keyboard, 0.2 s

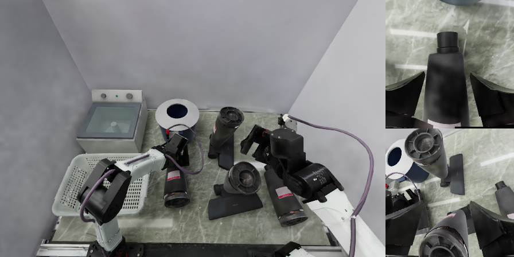R 230 549 364, -2 48 87, 93 32 -16, 87. L -69 815 441, 1 83 56, 99 -7 9, 87. Camera 867, 2 78 63, 100 -2 0

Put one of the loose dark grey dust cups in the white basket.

L> f5
